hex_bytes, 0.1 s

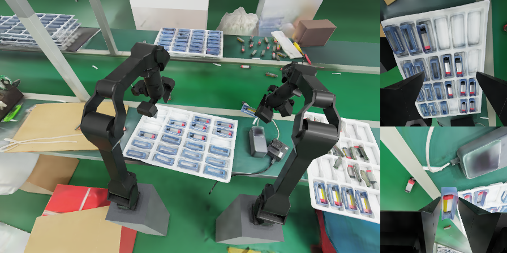R 299 594 493, -33 93 16, -51 -3 -86, 22. L -117 543 464, 4 100 -1, 40 0 92, 84. Camera 700, 0 82 57, 100 0 0

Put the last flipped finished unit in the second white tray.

93176576A84B7FA8BCDD783F7D07E781A82182C000
